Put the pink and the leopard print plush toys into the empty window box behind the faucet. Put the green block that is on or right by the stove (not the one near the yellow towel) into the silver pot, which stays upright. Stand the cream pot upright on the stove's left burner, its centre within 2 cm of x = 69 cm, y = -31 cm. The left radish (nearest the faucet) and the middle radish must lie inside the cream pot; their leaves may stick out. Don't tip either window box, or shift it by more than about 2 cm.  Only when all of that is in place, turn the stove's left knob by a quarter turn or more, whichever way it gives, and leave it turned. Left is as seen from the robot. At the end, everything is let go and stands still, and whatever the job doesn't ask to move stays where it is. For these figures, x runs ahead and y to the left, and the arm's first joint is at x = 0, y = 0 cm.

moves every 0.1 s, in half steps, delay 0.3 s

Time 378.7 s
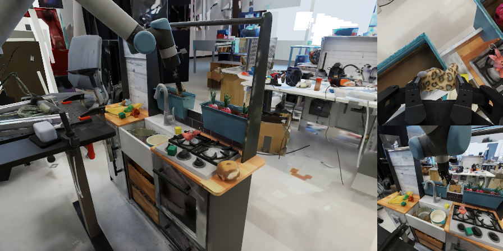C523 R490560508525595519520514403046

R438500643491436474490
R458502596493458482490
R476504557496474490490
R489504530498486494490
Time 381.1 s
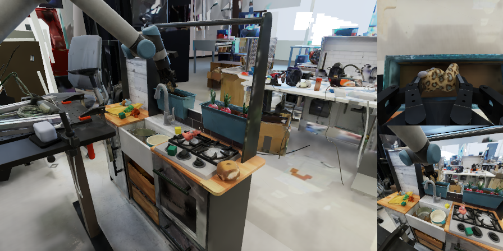C523 R477565540527593523566500425046

R500548500489500512490
R498546500489500512490
R498534498490500510524
R498522498494500506524
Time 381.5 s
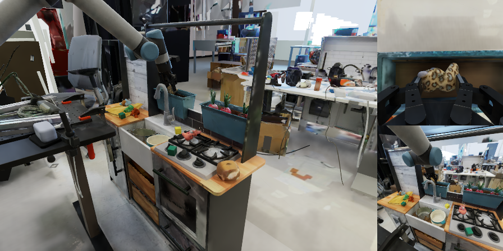C523 R477570540523595520566500425046

R498514498496500504524
R500508498498500502524
R500504498498500502521
R500502498498500502506
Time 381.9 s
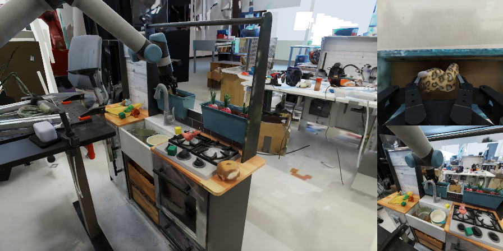C523 R477575540518597516566500425048

hold
hold
hold
hold
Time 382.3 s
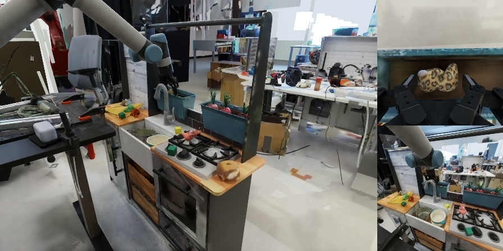C523 R477575540517597515566500425070

hold
hold
hold
R500470496508500492500
